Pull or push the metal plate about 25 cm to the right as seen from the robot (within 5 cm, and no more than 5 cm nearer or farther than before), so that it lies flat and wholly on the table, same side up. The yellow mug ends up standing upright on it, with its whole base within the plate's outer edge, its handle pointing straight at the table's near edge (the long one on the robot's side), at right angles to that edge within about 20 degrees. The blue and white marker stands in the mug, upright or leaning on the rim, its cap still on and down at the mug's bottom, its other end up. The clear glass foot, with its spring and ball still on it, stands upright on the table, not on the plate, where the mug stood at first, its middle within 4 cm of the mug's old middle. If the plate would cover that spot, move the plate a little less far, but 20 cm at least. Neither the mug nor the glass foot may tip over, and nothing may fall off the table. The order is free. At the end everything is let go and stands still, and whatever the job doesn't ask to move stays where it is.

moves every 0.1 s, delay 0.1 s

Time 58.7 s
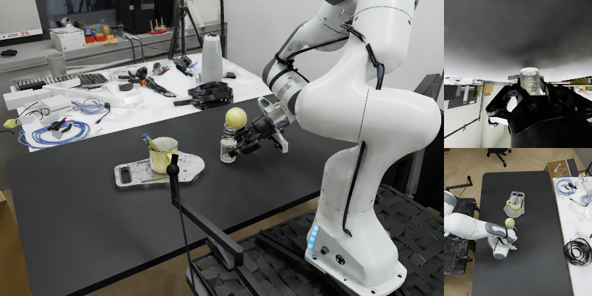C530 R511661523418553476529502404053e590528477

R503501494
R502500496
R502499499
hold
hold
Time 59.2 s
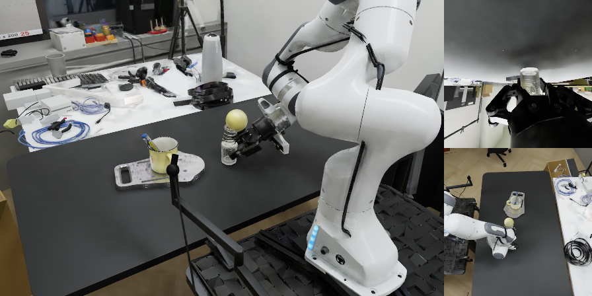C530 R512662522419554476530501404053e591528477

hold
hold
hold
hold
hold
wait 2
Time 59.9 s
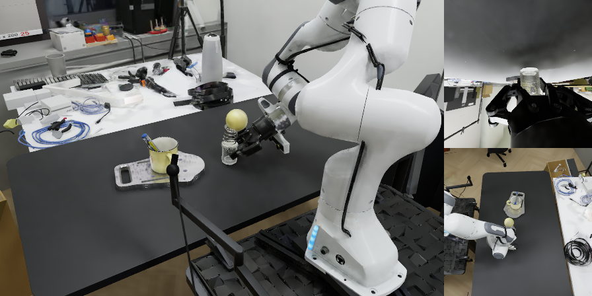C530 R512662522420554476529501404053e591528477

hold
hold
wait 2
R499500500500500500535
R499500500500500500535
R499500500500500500535
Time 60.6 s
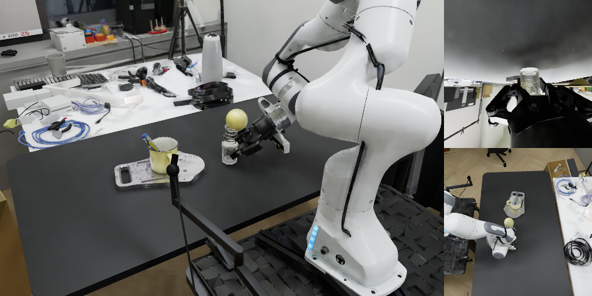C530 R512661522420554476529501404057e591528477

R500500499500500500527
R500501499500500501518e507504501
R500501499500500501508e509505501
R506498501
R512496504
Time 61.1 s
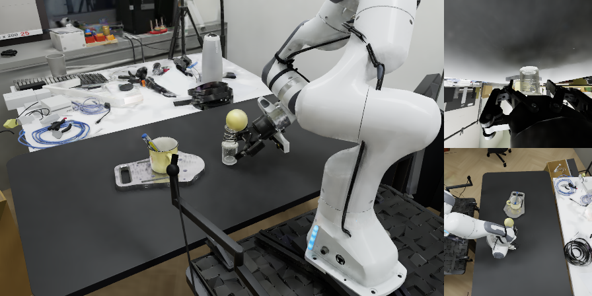C530 R512661521420555475530501405088e591527476

R527489510
R539482514
R548471518
R555465521
R553458520e518483479
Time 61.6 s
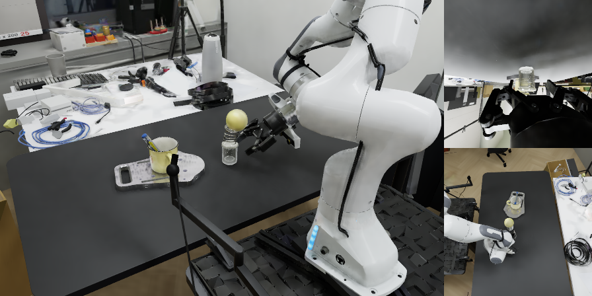C530 R523657525420555476529501404088e595525473

R548454518e515482478
R535460513
R523467510
R510480506
R502489503
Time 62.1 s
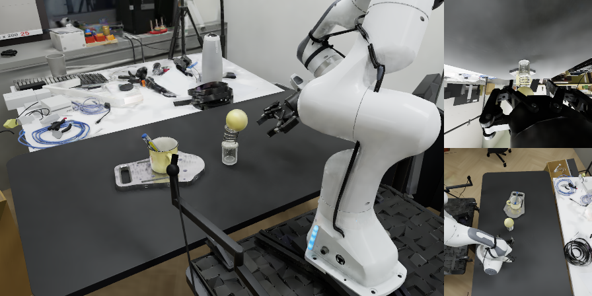C530 R539643530420555477528501404088e599519466

R499495502
R499498502
R500498502
R500498502
R500498503
R500499504
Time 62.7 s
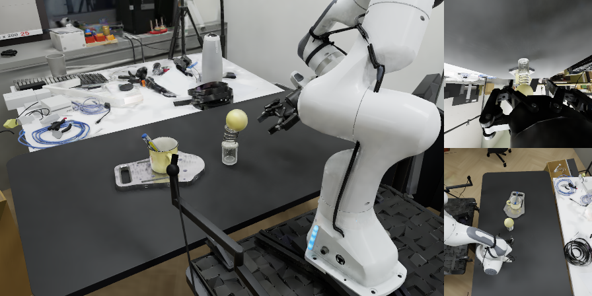C530 R539642529420555476529501404088e599517465

R500500504
R500501503
R499502502
R499502501
R499502501
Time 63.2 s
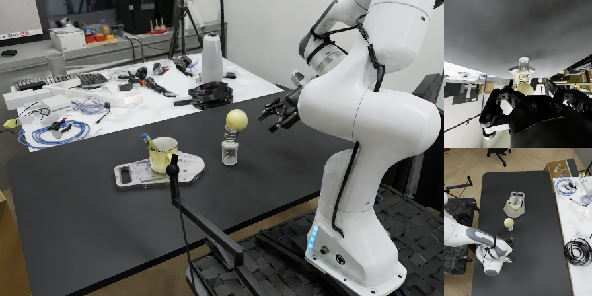C530 R540641530419554476530501404088e600518465

hold
hold
hold
hold
hold
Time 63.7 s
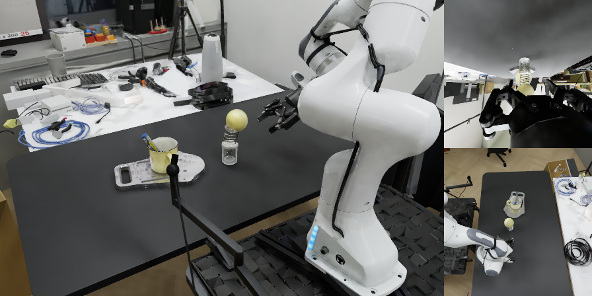C530 R539642531419554476529501404088e600519466

hold
hold
hold
hold
hold
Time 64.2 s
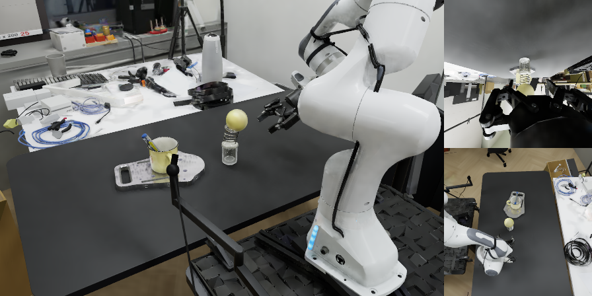C530 R539642531419554476530501404088e600519466

hold
hold
hold
hold
hold
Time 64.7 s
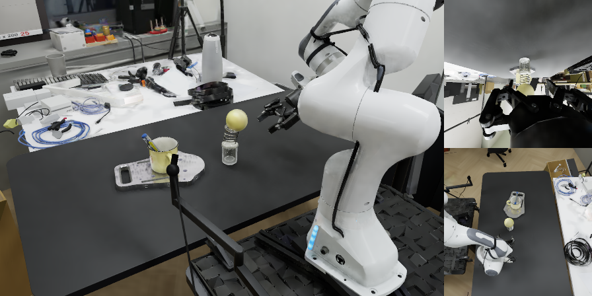C530 R539642531419554476530501404088e600519466

done
